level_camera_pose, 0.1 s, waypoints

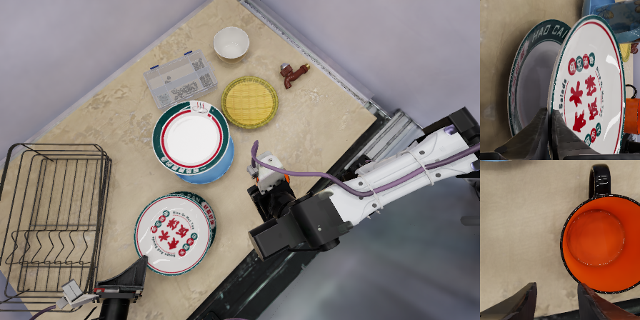R 62 645 62, -35 80 49, 84 4 54, 35. L -251 686 -89, -4 38 92, 39 -85 37, 4. Camera 767, -1 97 24, 100 1 0
R516661266465580549584504554035 L437672228496538592539415537004

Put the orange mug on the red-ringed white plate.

R516661267466579551584501554036 L437672228495538592539416537000
